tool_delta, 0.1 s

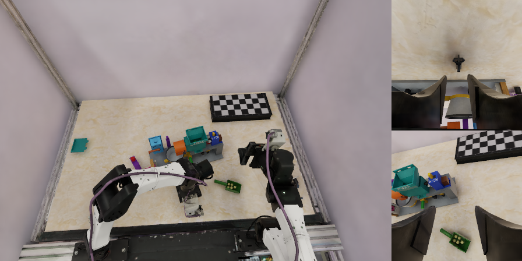R 201 757 428, -26 29 92, 94 30 17, 70. L -48 942 366, -4 99 10, -95 -1 -31, 39. Camera 983, 0 83 56, 100 0 0

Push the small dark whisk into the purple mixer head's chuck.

R500500500500500500501 L498502516501500498499
